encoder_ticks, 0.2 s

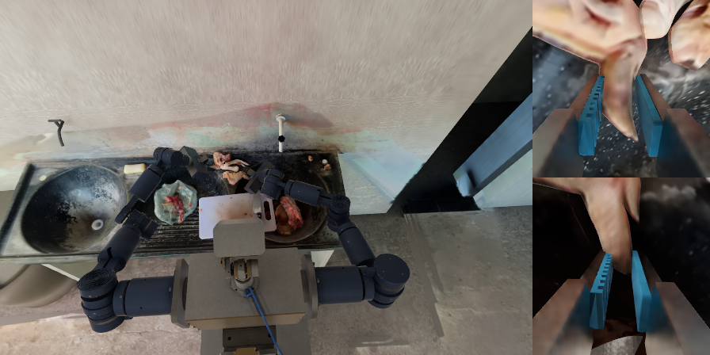R joints 166 -100 -3 50 62 -49 -166, 597 -18 -13, 45 35 -82, 77 -61 17, 13. L joints -144 -90 132 -51 -53 63 37, 652 172 24, 30 -53 -79, -89 -45 -4, 21. Camera -185 -44 1234, 53 -3 -85, -6 -100 0
3931,911,2010,2612,2753,1493,163,13,405,1026,3549,1467,1446,2768,2464,21

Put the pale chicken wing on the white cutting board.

3931,911,2010,2612,2753,1493,163,0,406,1062,3544,1406,1436,2808,2443,0
